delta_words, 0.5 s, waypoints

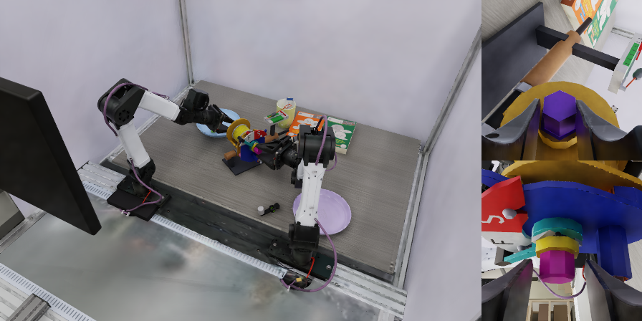R 71 870 974, -75 2 66, 5 100 3, 42. L -32 869 1119, 73 51 46, 43 -86 27, 24. Camera 1006, 0 69 73, 100 0 0

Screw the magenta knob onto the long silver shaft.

R right 1 down 1 near 2 tipaway 1 cw 1 open 1 L close 24
